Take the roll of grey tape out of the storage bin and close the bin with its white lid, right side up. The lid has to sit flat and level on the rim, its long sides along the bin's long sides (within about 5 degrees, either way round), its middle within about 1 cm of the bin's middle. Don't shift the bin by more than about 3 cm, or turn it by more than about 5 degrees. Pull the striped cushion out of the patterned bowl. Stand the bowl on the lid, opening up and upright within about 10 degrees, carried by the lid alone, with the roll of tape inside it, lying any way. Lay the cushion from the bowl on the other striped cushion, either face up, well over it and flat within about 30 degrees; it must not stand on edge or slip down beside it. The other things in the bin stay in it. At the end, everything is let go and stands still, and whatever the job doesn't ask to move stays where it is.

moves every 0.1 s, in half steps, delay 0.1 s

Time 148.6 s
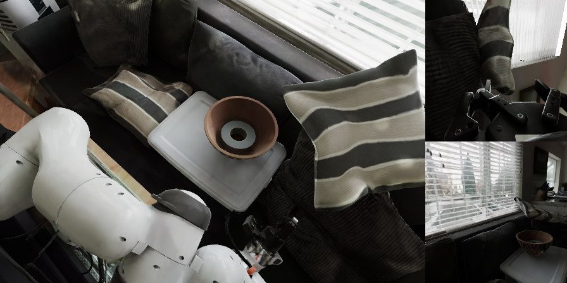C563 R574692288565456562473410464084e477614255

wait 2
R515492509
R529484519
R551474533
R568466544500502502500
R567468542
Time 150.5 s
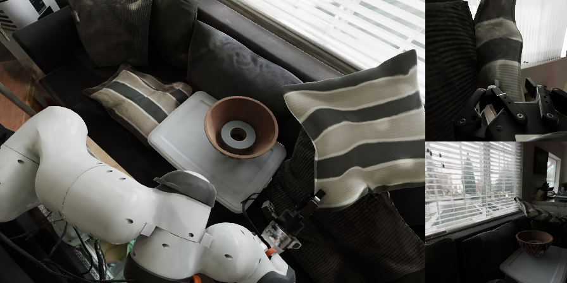C563 R589684300565457563474410465050e481611262

R502496496502502500460
R498498496502502500465
R496498496502502500473
R496498498502500500477
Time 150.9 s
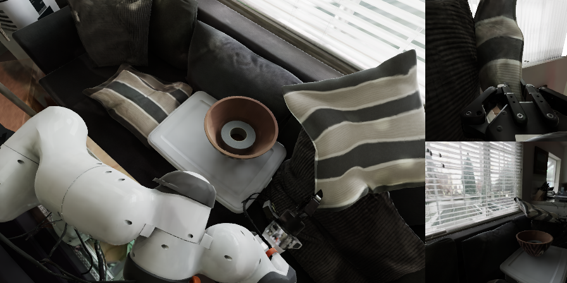C563 R590684300566457562474410465023e481611262

R496498498500500498478
R496498498500500498479
R496498500500500498479
R496498500
R496498500
R496498502
R496498502
R494486503498500500490
R492474503
R486440505494498505490
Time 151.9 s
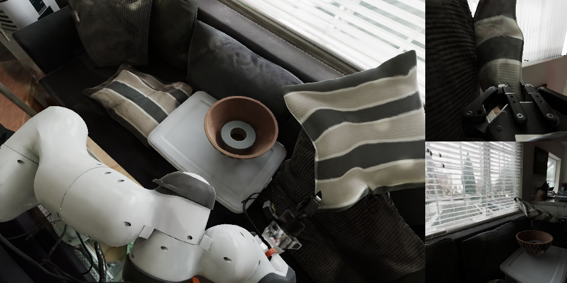C563 R590684299566457561475410465021e481611261

R479406506489498509490
R473374510485498513490
R467350513481496514490
R462344517481496516490
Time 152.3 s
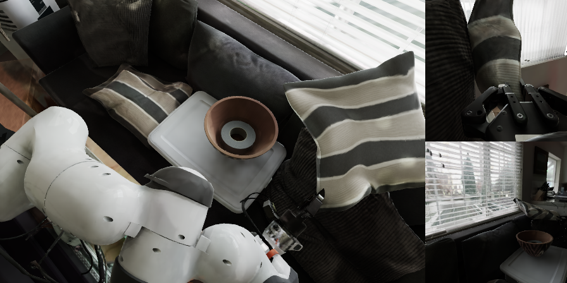C563 R589675298568462563478408468021e479598260

R456344518483496517490
R460370517489496513490
R465396513493498511490
R475432508499500506490
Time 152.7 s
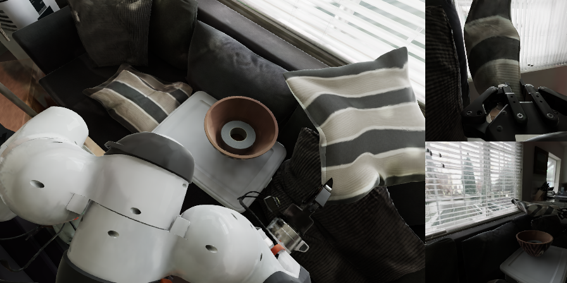C563 R585657300569473567485404477022e473575263

R484458503
R494470499
R500474496
R506472495
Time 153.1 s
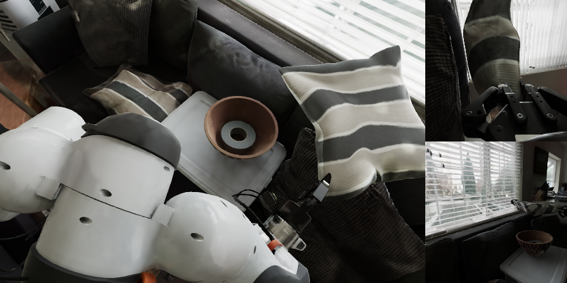C563 R581654301570477568488403479022e470568265

R510468495
R510468495
R508472495
R506480497
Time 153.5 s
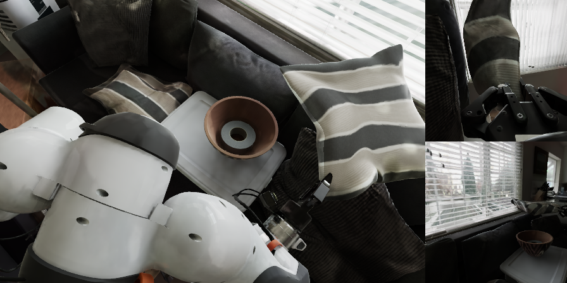C563 R582652301570476567488403478022e470567265

R502490498
hold
R500504500
R498506500
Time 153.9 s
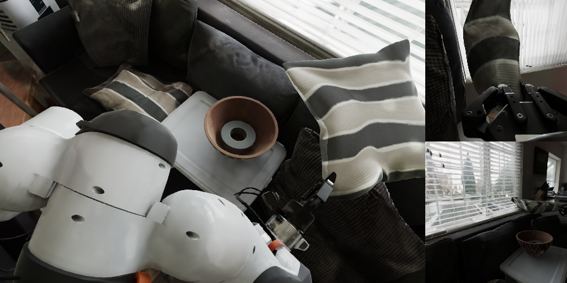C563 R582649301570474567487404477022e469566265

R498506500
R500506500
R500504500
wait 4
R489500507498496500490
R481498514498492500490
R457492528496484502490
R436488543494476501490
R417482553490470501490
R409476556490468503490
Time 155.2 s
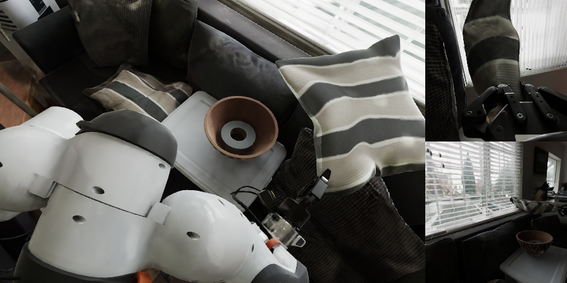C563 R580650303567473569487404475022e469566265

R405470556488468503490
R403468556488468503490
R401468556488468505490
R401470556488468505490
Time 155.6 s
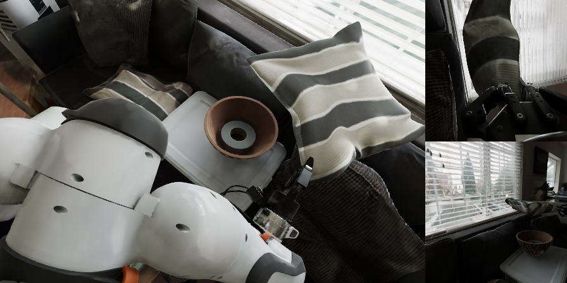C563 R567647312556475579491403476022e466561266

R401472556488466505490
R401472556488466505490
R401474556488466505490
R401474558488468503490
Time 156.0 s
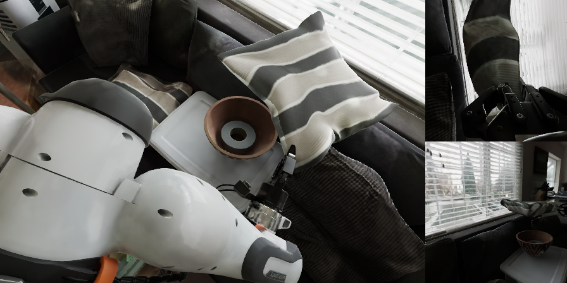C563 R555644320544478587495403478022e463556269

R403474556488468503490
R405474554488468503490
R405474552486468503490
R405474552486468503490
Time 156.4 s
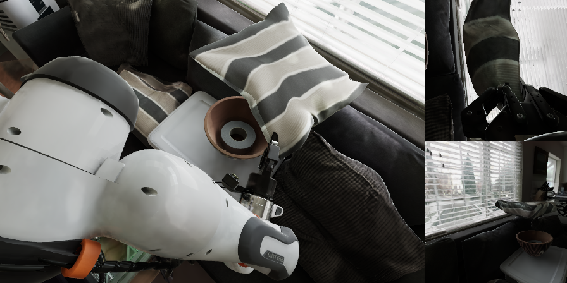C563 R544641328532480592498402479022e460552271

R403476552486468503490
R403478552488470503490
R403482550488470503490
R403488550490472503490
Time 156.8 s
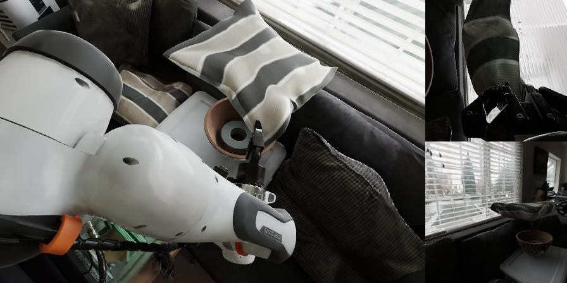C563 R531638337518483597501401483022e456547275

R406492548490474501490
R406496548490476501490
R406500548490476499490
R404506548492478497490
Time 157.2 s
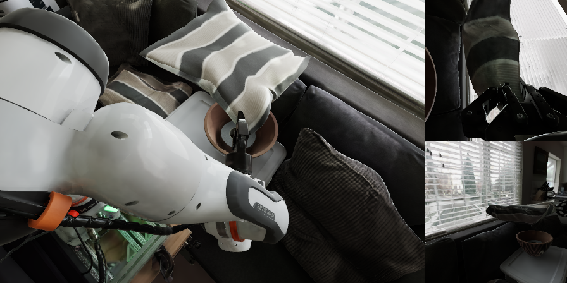C563 R519638344507485599505401485022e454544279

R404510548492480495490
R402516548493480493490
R400518548493480493490
R404520546493480493490
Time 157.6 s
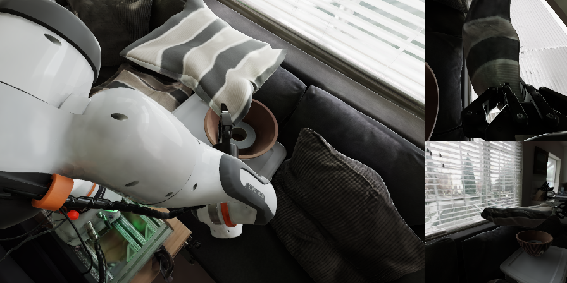C563 R506640352498485599507401485022e453543281

R406522546493480493490
R406524544491480493490
R406526544491480491490
R404526544491480491490
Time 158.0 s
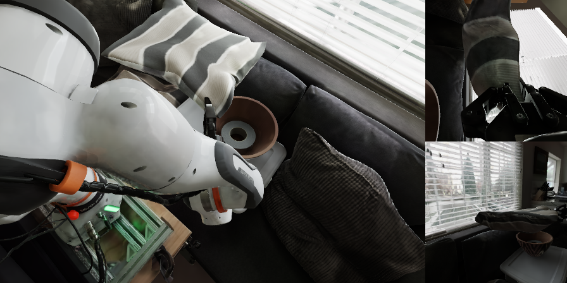C563 R494642359491484598508402485022e453543284

R404526544491480491490
R404526544491480491490
R404528544491478491490
R404528544491478491490
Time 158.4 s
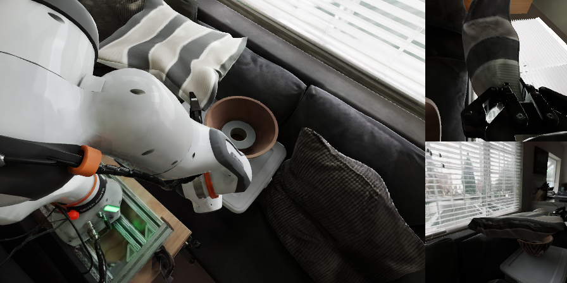C563 R484645366485484598509401486022e454543286

R404528544493478491490
R406528544493480491490
R408530544495480492490
R410532544495482492490
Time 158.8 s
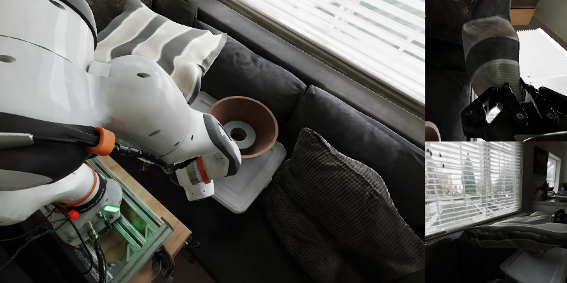C563 R469648374475486596509401488022e454543290

R412532545495482492490
R414534547497484494490
R416534547497484494490
R422532545499486494490
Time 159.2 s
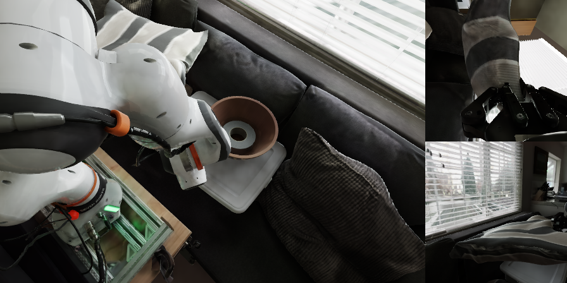C563 R457650381466487593509401490022e455543294

R439528535499488494490
R447526530499490494490
R456524524499492494490
R460524521499492494490
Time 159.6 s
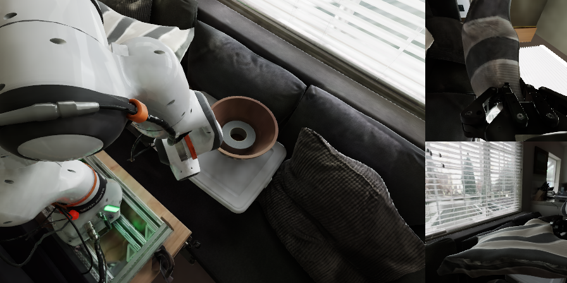C563 R448653386461487591510401490022e457545298

R462522517497492494490
R467520515497492494490
R473518512499494494490
R475516510499494494490
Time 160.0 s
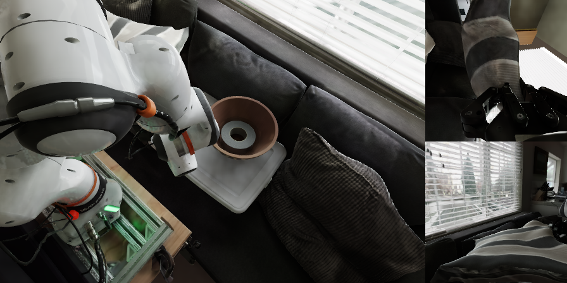C563 R444654389459488590510401491022e458546299

R475516510499494494490
R475518510499494494490
R473518512499494494490
R475518510499494494490
